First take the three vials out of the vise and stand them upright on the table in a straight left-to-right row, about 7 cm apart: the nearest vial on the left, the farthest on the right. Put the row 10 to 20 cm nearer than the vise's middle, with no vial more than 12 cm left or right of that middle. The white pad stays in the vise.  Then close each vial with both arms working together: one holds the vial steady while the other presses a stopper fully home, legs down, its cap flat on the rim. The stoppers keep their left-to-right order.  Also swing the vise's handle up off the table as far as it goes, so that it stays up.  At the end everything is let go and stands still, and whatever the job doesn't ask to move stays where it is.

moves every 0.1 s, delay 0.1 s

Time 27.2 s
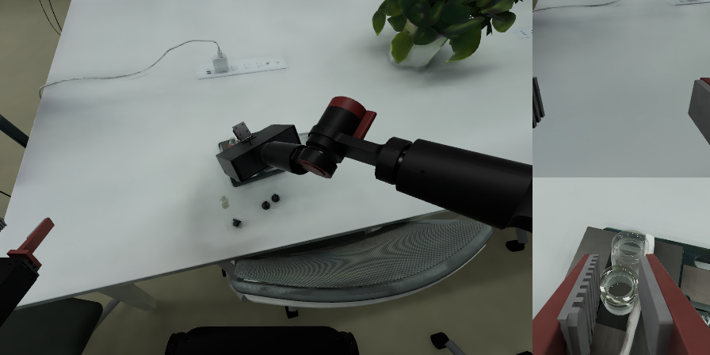C559 R484619343455566560580500560018e569536262 L403602289501537593600501499070e401589149

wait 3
R501494500
R502489501
R502489502
R501488501
R501487501
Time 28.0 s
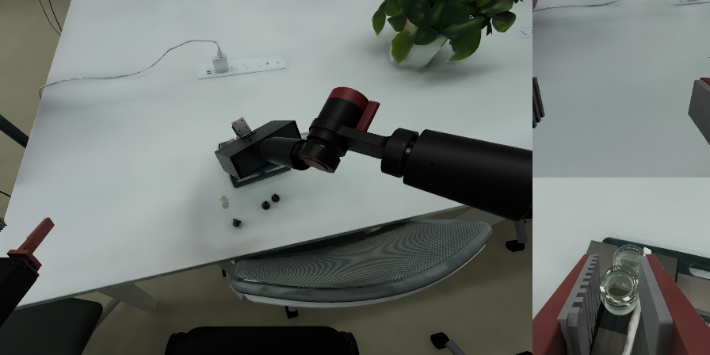C559 R484616343455566560580500560018e570533263 L403602289501537593600501499070e401589149

R501489501
R500489501
R500487500
R501492500509486487500
R501497501519473475500
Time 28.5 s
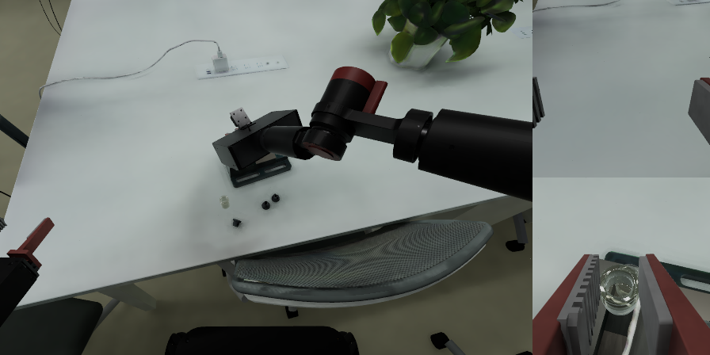C559 R484609343454566560577495564018e572528264 L403602289501537593600501499070e401589149

R500500500511484486500
R500500500502497497500
hold
hold
hold
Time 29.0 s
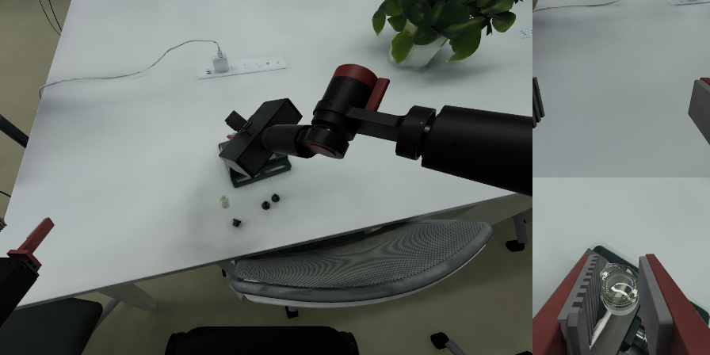C559 R484609343455566560561473575018e573527265 L403602289501537593600501499070e401589149

R503503493497499500500e509501503
R509505478491495501500e527501507
R513501468488491502500e541499510
R511495475491493503500e534499507
R507496492496498502500e516499503
R502499499
